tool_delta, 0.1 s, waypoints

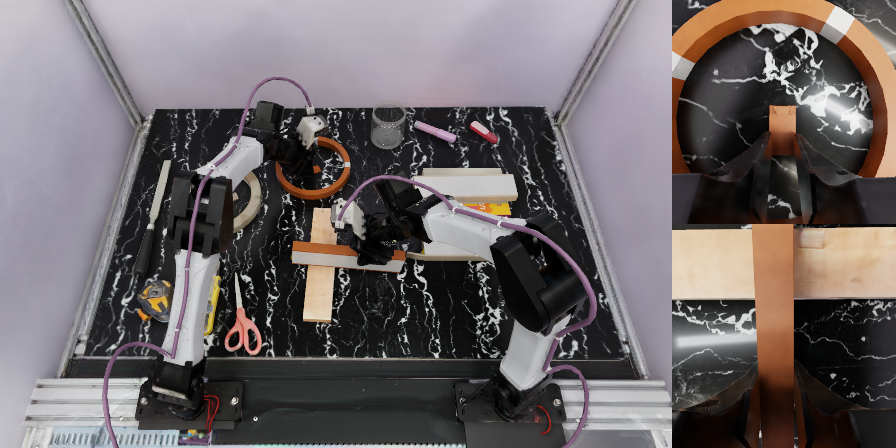R 37 894 465, -68 73 3, 6 1 100, 22. L -84 930 736, 64 68 36, 51 -3 -86, 20. Camera 949, -1 85 52, 100 2 0

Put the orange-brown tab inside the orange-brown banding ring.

R500500501500500500478 L504496501500503501480
